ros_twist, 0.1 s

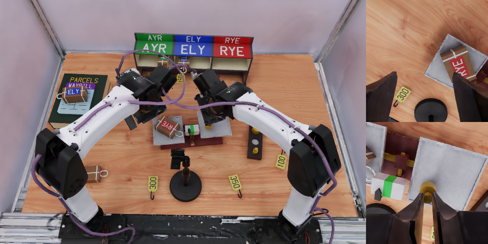R 329 -59 140, 45 17 -88, 37 -93 1, 12. L 308 153 182, 43 30 -85, 57 -82 1, 73. Camera -164 16 965, 50 1 -86, 2 -100 0

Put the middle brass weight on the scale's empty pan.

right_twist: {linear: {x: 0.000, y: 0.000, z: 0.000}, angular: {x: 0.00, y: 0.00, z: 0.00}}
right_gripper: {position: 0.000}
left_twist: {linear: {x: 0.000, y: 0.000, z: 0.000}, angular: {x: 0.00, y: 0.00, z: 0.00}}
left_gripper: {position: 0.074}
